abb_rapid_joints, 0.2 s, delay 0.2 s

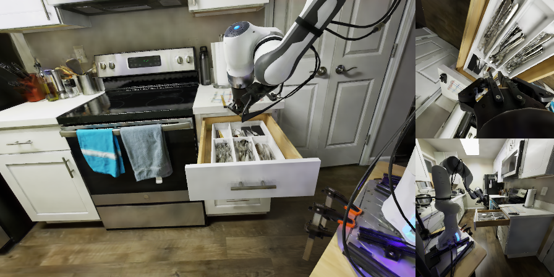R joints 14 3 -8 -135 -45 143 53, 550 -7 39, 25 -41 -88, 23 91 -36, 22. Camera 59 607 321, 69 -58 -44, -67 -74 -7
MoveAbsJ [14.0,3.2,-7.9,-134.9,-44.8,143.3,52.9], vmax, fine, tool0;
g_MoveTo 21.6;

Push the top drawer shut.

MoveAbsJ [17.4,-3.0,-4.5,-142.5,-55.0,139.8,58.5], vmax, fine, tool0;
g_MoveTo 20.2;
